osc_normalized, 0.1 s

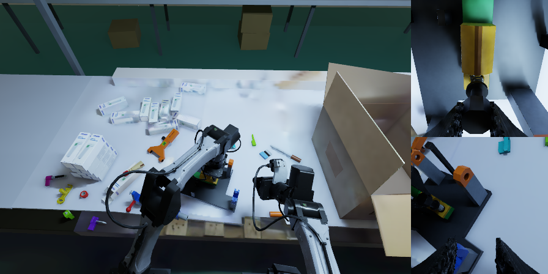R 303 -180 185, 67 42 -61, 26 -90 -34, 34. L 363 -21 119, 6 3 -100, 95 -30 5, 23. Camera -53 -8 872, 62 3 -78, 4 -100 -1

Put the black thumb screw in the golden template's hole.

[0.000, 0.000, 0.000, 0.000, 0.000, 0.000, 0.30, -0.002, -0.001, -0.008, -0.004, 0.003, 0.000, 1.00]
